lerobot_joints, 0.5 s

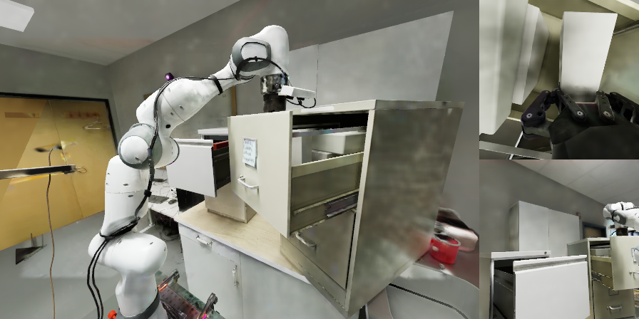R joints 15 12 -71 -57 12 61 -125, 364 -337 643, -2 0 -100, -97 26 2, 57. Camera -176 -552 734, 81 54 -23, 54 -84 -5
{"j1.pos": 15.0, "j2.pos": 11.8, "j3.pos": -70.9, "j4.pos": -56.6, "j5.pos": 11.6, "j6.pos": 60.7, "j7.pos": -125.4, "grip.pos": 65}

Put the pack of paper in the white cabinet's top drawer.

{"j1.pos": 15.6, "j2.pos": 10.8, "j3.pos": -71.1, "j4.pos": -57.7, "j5.pos": 11.3, "j6.pos": 61.2, "j7.pos": -125.0, "grip.pos": 19}
